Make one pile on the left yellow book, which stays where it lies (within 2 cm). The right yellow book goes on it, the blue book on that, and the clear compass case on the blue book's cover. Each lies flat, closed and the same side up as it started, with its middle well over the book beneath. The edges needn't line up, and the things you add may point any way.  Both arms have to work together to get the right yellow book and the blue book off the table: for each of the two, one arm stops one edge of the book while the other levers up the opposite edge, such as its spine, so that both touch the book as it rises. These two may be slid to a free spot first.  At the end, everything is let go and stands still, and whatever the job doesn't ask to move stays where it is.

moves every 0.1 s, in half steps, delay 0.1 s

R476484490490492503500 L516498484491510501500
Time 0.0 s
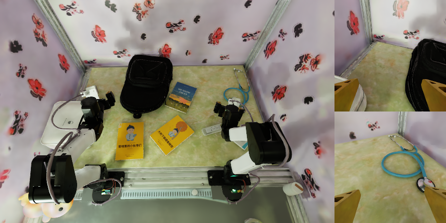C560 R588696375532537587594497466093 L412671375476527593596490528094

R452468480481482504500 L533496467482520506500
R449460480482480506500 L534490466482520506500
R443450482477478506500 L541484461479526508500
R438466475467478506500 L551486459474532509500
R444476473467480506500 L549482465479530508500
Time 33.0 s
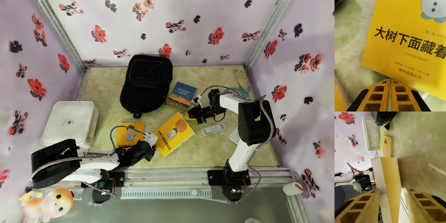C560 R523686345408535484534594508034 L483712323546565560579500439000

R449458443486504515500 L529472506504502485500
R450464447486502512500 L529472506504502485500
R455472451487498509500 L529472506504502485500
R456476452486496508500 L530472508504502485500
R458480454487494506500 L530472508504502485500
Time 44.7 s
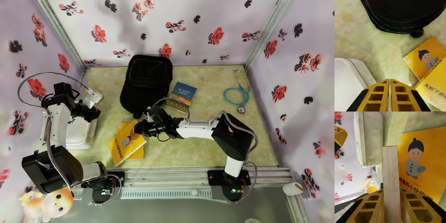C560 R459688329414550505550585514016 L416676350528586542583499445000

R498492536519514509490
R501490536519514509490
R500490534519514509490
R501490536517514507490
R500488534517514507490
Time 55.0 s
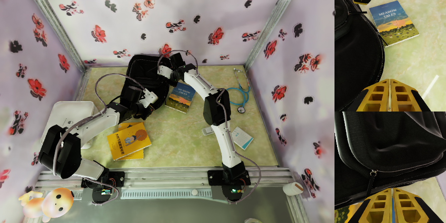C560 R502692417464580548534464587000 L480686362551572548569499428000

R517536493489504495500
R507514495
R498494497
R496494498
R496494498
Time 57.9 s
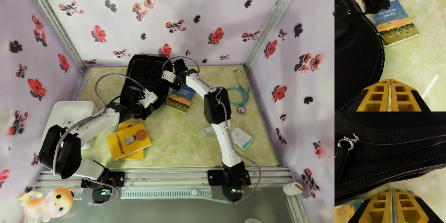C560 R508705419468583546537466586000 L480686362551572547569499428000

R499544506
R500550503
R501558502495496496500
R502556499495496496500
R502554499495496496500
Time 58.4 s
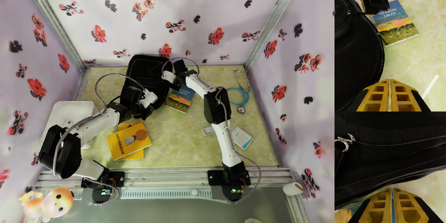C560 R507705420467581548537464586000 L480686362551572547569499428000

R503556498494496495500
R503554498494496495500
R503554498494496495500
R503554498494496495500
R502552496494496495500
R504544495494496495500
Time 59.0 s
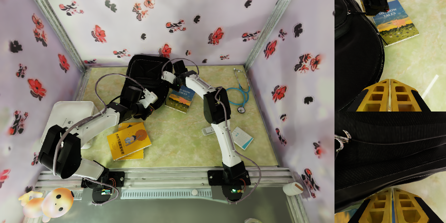C560 R507707420467581548537465586000 L480686362551572547569499428000

R502524496
R502514496
R504514495
R504514495
R504514495
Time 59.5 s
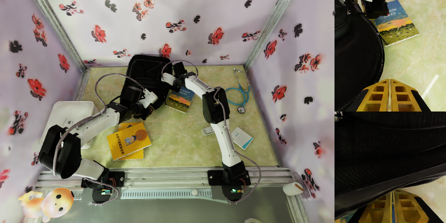C560 R507710421467582547535464587000 L480686362551572547569499428000

R504514495
R504514495
R504512495
R504512495
R504512495
R509522491489510498500
R512532486480518497500
R519540482474526494500
R524546471468532493500
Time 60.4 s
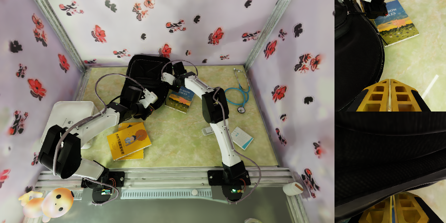C560 R506710422467582547537465586000 L480686362551572547569499428000

R531544464468534493500
R535542460469536495500
R541540461471538494500
R545538460473540492500
R552534453476532490500
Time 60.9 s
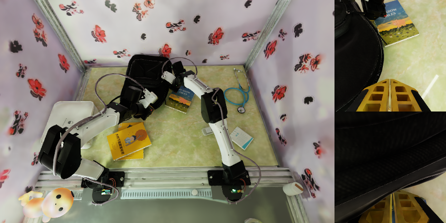C560 R507711421469584545550475583000 L480686362551572547569499428000

R561528444478524486500
R569524421476514480500
R572520407474508477500
R577516401473504475500
R577512401472500471500
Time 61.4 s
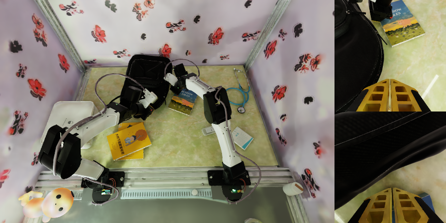C560 R511712415472586543556478580000 L480686362551572547569499428000

R584512408472500471500
R592510415475500471500
R581510428475502476500
R582508432479502478500
R579506439481504479500
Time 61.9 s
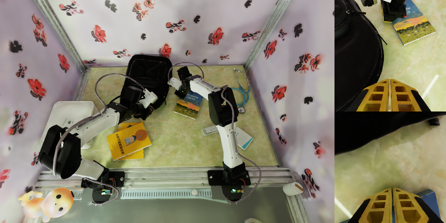C560 R519712407477590538553479582000 L480686362551572547569499428000

R581506438483504480500
R571506447484504482500
R565506449484504482500
R560506453486504483500
R560506450485504486500
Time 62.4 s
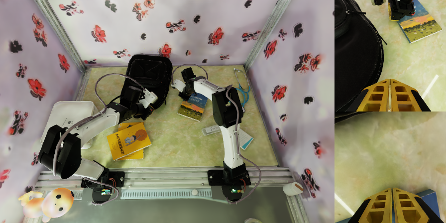C560 R525712403479591536552479583000 L480686362551572547569499428000

R561506452485506486500
R560506453485506486500
R557506452485506486500
R554504455487506485500
R549504458487506485500
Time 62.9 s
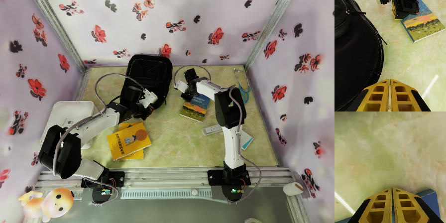C560 R528712401480591536552479583000 L480686362551572547569499428000

R544504459486504488500
R543504460486504488500
R541504461486504488500
R541504461486506488500
R541504461486506488500
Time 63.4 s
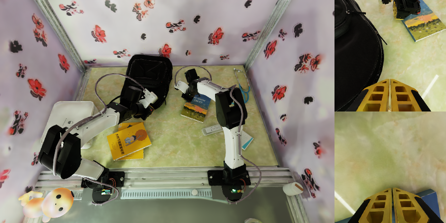C560 R529712401480591536552479583000 L480686362551572547569499428000

R541504461486506488500
R541504461486506488500
R541502468487506489500
R542500473489504488500
R543498477490504490500
R542494483491504491500
R541492485491506491500
R538490488494506492500
R529480489493504490500
R522470489493504490500
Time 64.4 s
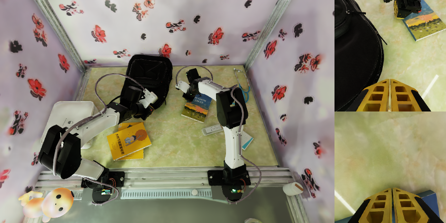C560 R530712401479591535551479583000 L480686362551572547569499428000

R519450492494504492500
R510430497498504494500
R510418497499508498500
R513412498500514503500
R521422492497520510500 L524498520500506500500
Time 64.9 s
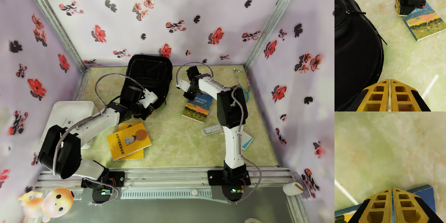C560 R532709399483594529551483584000 L480686362551572547569499428000

R528430488494528516500 L547496538502510499500
R528432488495530521500 L563496554502512499500
R524430485496532525500 L575504554502516499500
R521430481496532530500 L581510553502518499500
R517428476496532530500 L578510550502518499500
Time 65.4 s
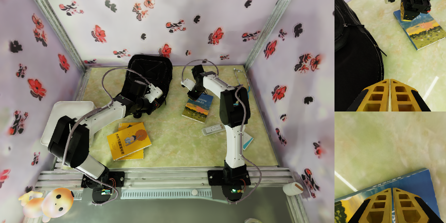C560 R539709397482596523563493577000 L488684370553571546566499425000

R517424478498532531500 L579514549502520499500
R517426478496534530500 L581520548502520499500
R515428480498532528500 L577526543500520500500
R514428478496532530500 L579536539499520498500
R514428478498532531500 L580542536499520498500
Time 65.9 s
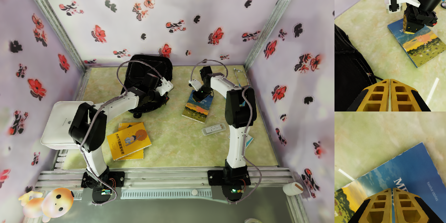C560 R545709393474595519576508564000 L502685380559569542559499419000

R513428481499532530500 L578544533500518500500
R514428482498532528500 L581550531500520500500
R513428484496532530500 L584552529500520500500
R511430485498530528500 L580554526500520500500
R513432481496532530500 L577562522500520500500
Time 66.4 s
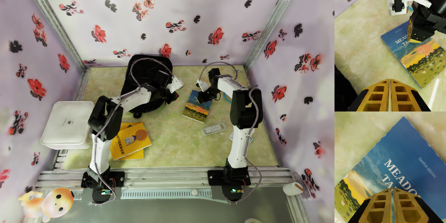C560 R550709389466593516585523548000 L517691388564567537551499414000

R513430481498532531500 L576570517498520501500
R513430484499530530500 L573572517498520501500
R517430483498534531500 L552558507498514501500
R521432481495538535500 L529544496497510502500
R524432478494542536500 L514532492497508502500
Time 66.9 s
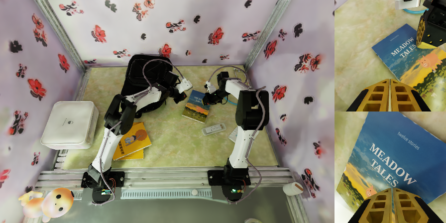C560 R556709384456589513588539528000 L528698392568566532544500410000

R525432480495542538500 L512526496497506502500
R523432484495542538500 L512526496497506502500
R522432487496542540500 L510526497497506502500
R520432491498540538500 L508528494497504502500
R516432491500534534500 L504526492
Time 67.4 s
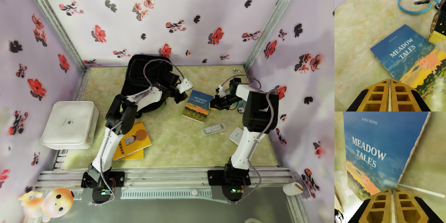C560 R565709377444581515582557497000 L530699393568566531542499409000

R509432496504528529500 L503516493
R500432503508520521500 L500506497
R498434504508516519500
R501434504509516516500
R506436501507516517500
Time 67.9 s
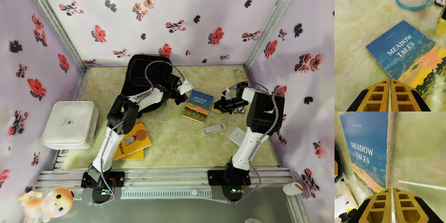C560 R568708375437575519573566481000 L530702392568567529541499409000

R507438500507518517500
R506438498507518517500
R502440499508514514500
R498438504511510512500
R494438509513506508500
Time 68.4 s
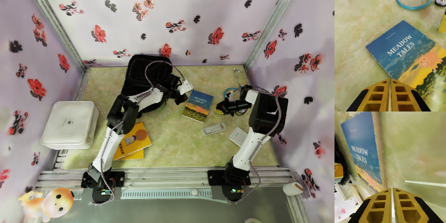C560 R571708374434571522566570473000 L530702392568567529541499409000

R491440509513504505500
R494440509513504505500
R493442507513504505500
R493446507512504504500
R496460505508502501500
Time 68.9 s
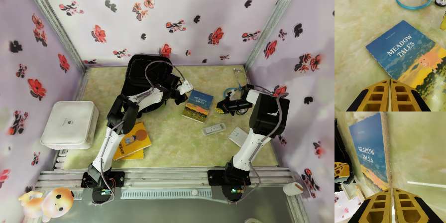C560 R570704374432569525564572473000 L530702392568567529541499409000

R498478504
R500494503
hold
hold
R491516504 L496520501500502500500
R485530506 L494532502500504500500
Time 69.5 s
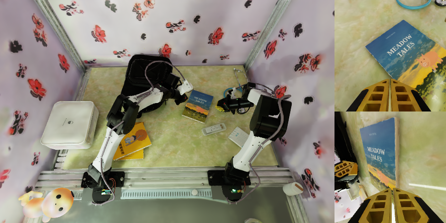C560 R570701375432568528563573475000 L530702391568567529541498409000

R482538506 L495534503
R482544506 L496532505
R483546507 L497522510503504498500
R487548506 L498514511505504497500
R489550505 L499510513505504497500
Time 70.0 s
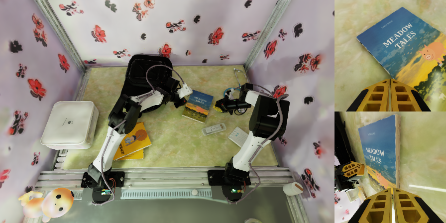C560 R568703376432567529563574475000 L530709390568569526539497408000

R491546501 L498504511505502497500
R493544500 L500506510
R494546499 L500508510
R493550497 L501510509
R492550496 L500512507
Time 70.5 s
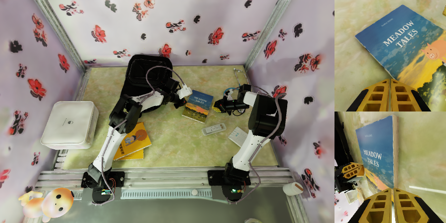C560 R567706377432567530563574476000 L530711390568568526538498407000

R492544496 L499508506
R495536496 L500504507
R495534496 L499502506
R497534495 L499502506
R497534495 L499502506
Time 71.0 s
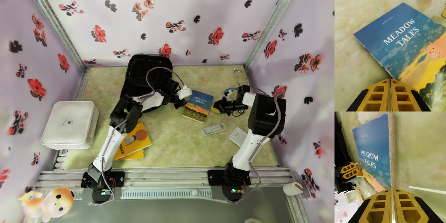C560 R567708377432567530563574476000 L530712391569568527538498407000

R495528493 L499502506
R498518497 L498502504
R500506500 L498502504
R504504502 L497502502
R504504499
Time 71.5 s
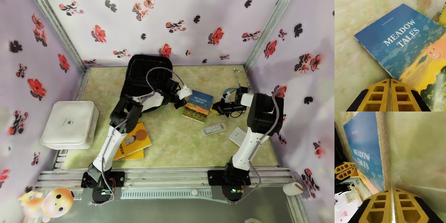C560 R566711376432567527562574475000 L530712391569567527538499407000

R503502500
hold
hold
R494500502 L501504494498500501500
R487500502 L505506489497502502500
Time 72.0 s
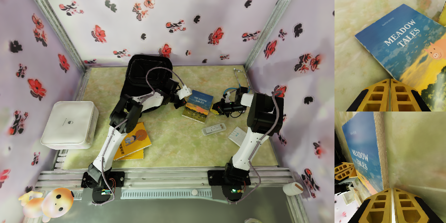C560 R566712376432568527563573474000 L530712391569567527537499407000

R477498502500496503500 L515506480494506502500
R471494501502496506500 L524506471493508500500
R472494502502496506500 L529506465492510499500
R475492503503496508500 L526506467492508499500
R471492501503494508500 L529508462492510499500
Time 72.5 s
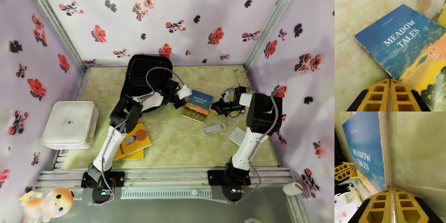C560 R564712377432568527563573474000 L530712391570567527537498407000

R468492500504492509500 L533510457492512499500
R464492501504492509500 L535510453489514498500
R461490501504492512500 L539512448489514498500
R458490500504490512500 L543512443488516496500
R456490500505490514500 L546512440488518496500
R456490500505490514500 L544514442488518496500
R456490500505490514500 L544514442488518496500
R456490500505490514500 L544512442488518496500
R456490500505490514500 L544512442488518496500
R456490500505490514500 L544514442488518496500
R456490500505490514500 L544514442488518496500
R456490500505490514500 L544514442488518496500
R456490500505490514500 L544514442488518496500
R449452514518486519500 L544512442488518496500
R442414529530484525500 L544512442488518496500
R441412527531484530500 L544514442488518496500
R441410524530484535500 L546512440488518496500
R448412520529484538500 L545512439488518496500
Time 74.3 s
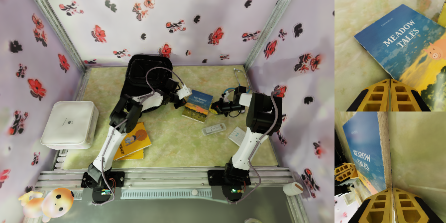C560 R564712377432568528563574474000 L530712391570566527537498407000

R452418515529484541500 L546512438488518496500
R456416511527486542514 L548514436488518496500
R461418508527486542507 L550514435488518496500
R463422507526486540515 L550514435488518496500
R463430504527486537510 L550514432486518498500
